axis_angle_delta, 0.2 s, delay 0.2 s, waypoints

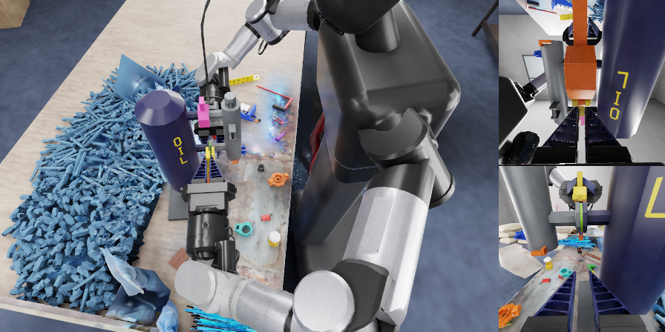R 363 -19 181, -4 100 -8, 100 4 0, 24. L 358 87 320, 2 -100 -2, 100 3 -1, 10. Camera 278 469 887, -3 -53 -85, -100 5 0

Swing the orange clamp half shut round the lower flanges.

right position: -0.1 0.1 0.0; rotation: 0.04 0.77 0.63 0.2; gripper: 2.3
left position: 0.0 -0.8 0.0; rotation: 0.03 0.08 -1.00 0.8; gripper: 0.0
